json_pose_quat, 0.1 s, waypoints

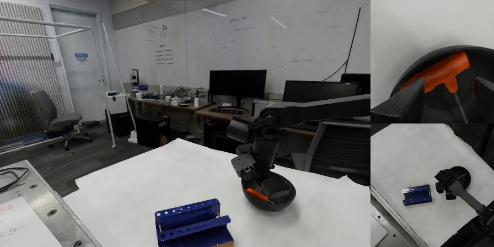R 462 48 109, 18 -16 -97, 85 -48 23, 37. Camera 250 522 475, 71 -63 -32, -67 -74 -3
{"arm": {"position": [0.462, 0.048, 0.109], "rotation": [0.115, 0.859, 0.498, 0.035], "gripper": 0.037}}

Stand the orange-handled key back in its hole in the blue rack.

{"arm": {"position": [0.461, 0.041, 0.106], "rotation": [0.116, 0.838, 0.533, 0.026], "gripper": 0.036}}
